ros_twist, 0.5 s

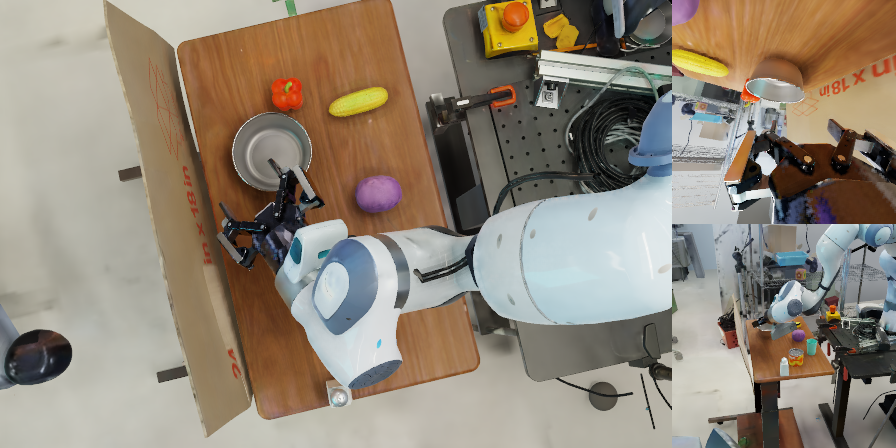R 686 -45 105, 35 -79 -51, 86 49 -16, 87. Camera 590 105 1156, -1 -7 -100, -98 18 0

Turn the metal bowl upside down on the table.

twist: {linear: {x: -0.001, y: -0.001, z: 0.001}, angular: {x: -0.01, y: -0.01, z: 0.00}}
gripper: {position: 0.084}
